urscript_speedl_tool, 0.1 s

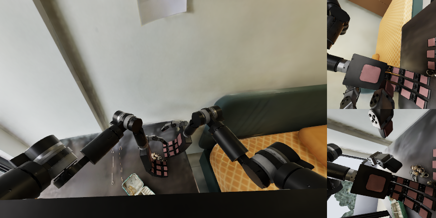R -2 753 482, -52 37 77, -37 72 -59, 117, tips -37 84 168, 71 208 224, 68 235 199, 66 254 167. L 22 778 400, 35 58 74, -47 -57 67, 117, tips -34 -91 164, 58 -217 210, 51 -241 183, 49 -259 151. Base. Camera 924, 0 73 69, 100 -1 0

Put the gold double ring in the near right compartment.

speedl(in_tool([0.003, 0.003, 0.001, 0.00, 0.00, 0.00]), a=5) # right
rq_move(0) # right
set_thumb([0.000, 0.000, 0.000]) # right
set_index([0.000, 0.000, 0.000]) # right
set_middle([0.000, 0.000, 0.000]) # right
set_ring([0.000, 0.000, 0.000]) # right
speedl(in_tool([0.005, -0.005, 0.006, 0.00, 0.00, 0.00]), a=5) # left
rq_move(9) # left
set_thumb([0.000, 0.000, 0.000]) # left
set_index([0.000, 0.000, 0.000]) # left
set_middle([0.000, 0.000, 0.000]) # left
set_ring([0.000, 0.000, 0.000]) # left
set_base([0.000, 0.000, 0.00])
